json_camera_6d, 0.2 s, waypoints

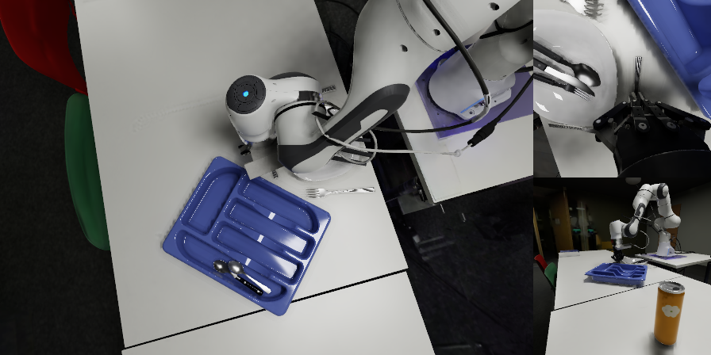R -3 -76 835, 9 19 98, -93 37 2, 7. Camera 817, 1 -22 -97
{"arm": {"position": [-0.003, -0.076, 0.835], "rotation": [0.359, 0.910, -0.206, -0.929, 0.371, 0.018], "gripper": 0.007}}

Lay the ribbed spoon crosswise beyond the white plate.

{"arm": {"position": [-0.003, -0.075, 0.835], "rotation": [0.359, 0.910, -0.206, -0.929, 0.371, 0.018], "gripper": 0.018}}
